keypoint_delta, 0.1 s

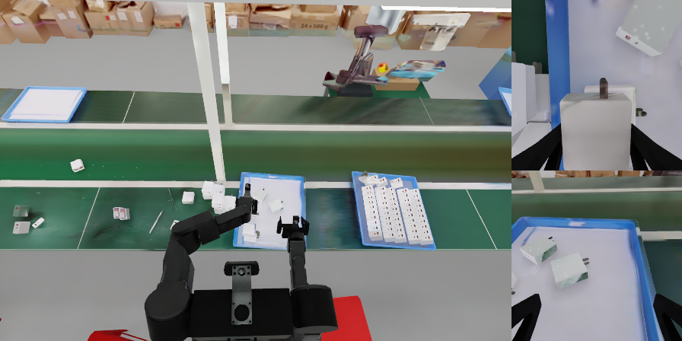R 195 1222 568, -2 33 94, 100 2 2, 99. L -15 1256 638, 3 94 33, 100 -1 -7, 55. Camera 1338, 2 82 57, 100 -2 0

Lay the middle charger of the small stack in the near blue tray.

R498499501 L507511501493499502504498501
